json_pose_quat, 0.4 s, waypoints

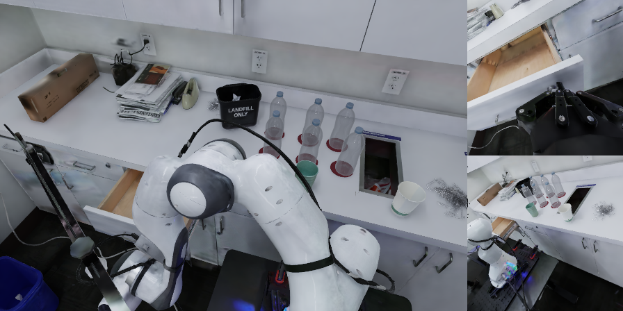R 162 495 -88, 87 -1 -49, -21 -91 -36, 0. Camera -299 130 893, 69 19 -70, 27 -96 0
{"arm": {"position": [0.162, 0.495, -0.088], "rotation": [0.105, -0.842, 0.186, -0.495], "gripper": 0.000}}

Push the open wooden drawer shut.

{"arm": {"position": [0.285, 0.490, -0.089], "rotation": [0.106, -0.843, 0.162, -0.502]}}
